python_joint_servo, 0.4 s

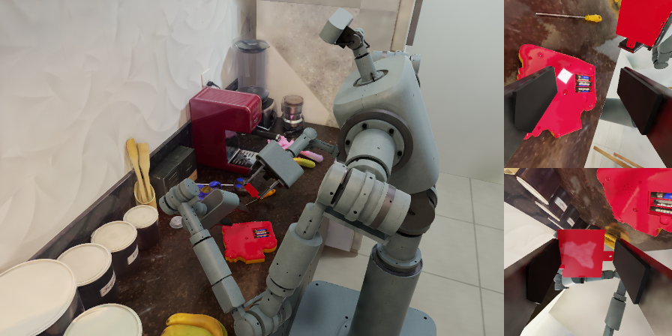R joints 117 -95 -99 -108 58 69 78, 349 36 156, 35 89 -29, -80 12 -59, 58. L joints -134 -77 114 -115 -72 101 -4, 365 148 131, -26 -73 -63, -65 -35 68, 65. Camera -27 995 948, 31 -77 -56, -93 -37 0
right.servo_j([2.045, -1.660, -1.724, -1.883, 1.017, 1.209, 1.362])
right.gripper.move(0.058)
left.servo_j([-2.340, -1.340, 1.989, -2.010, -1.260, 1.758, -0.070])
left.gripper.move(0.065)

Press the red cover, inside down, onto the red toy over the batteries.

right.servo_j([1.930, -1.687, -1.725, -1.752, 1.390, 1.022, 1.020])
right.gripper.move(0.052)
left.servo_j([-2.312, -1.398, 1.875, -1.850, -1.466, 1.732, 0.125])
